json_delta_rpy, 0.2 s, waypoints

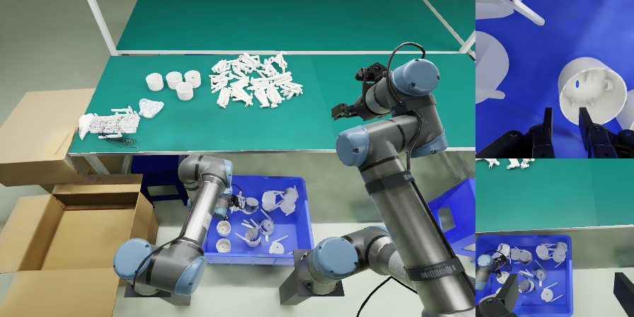R 372 -364 1126, 48 1 -88, -1 -100 -2, 88. L 444 86 128, -13 11 -98, -87 -50 6, 28. Camera -199 -3 1726, 57 -1 -82, -1 -100 1

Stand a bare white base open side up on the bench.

{"left": {"position": {"x": -5.3, "y": 7.9, "z": -54.8}, "rotation": {"roll": 0.1, "pitch": 0.1, "yaw": 0.0}}}
